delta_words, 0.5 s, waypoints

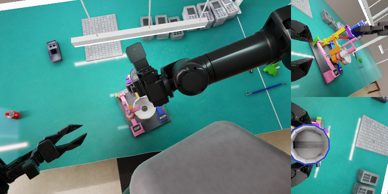R -27 633 250, -21 87 44, 89 -2 46, 64. L -267 710 53, 79 28 54, 37 48 -79, 36. Camera 861, 0 96 27, 100 0 0

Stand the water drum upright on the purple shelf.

R left 7 down 1 near 4 tipaway 0 close 41 L right 0 tipaway 0 open 1
